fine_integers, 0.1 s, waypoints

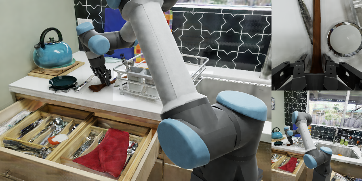R 720 -93 263, -1 -31 -95, -100 -7 3, 34. Camera -221 538 749, 68 -60 -43, -66 -75 0
71967,-9334,26315,21168,-19728,2989,3397

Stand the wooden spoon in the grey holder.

71970,-9333,26571,21108,-19760,2940,8
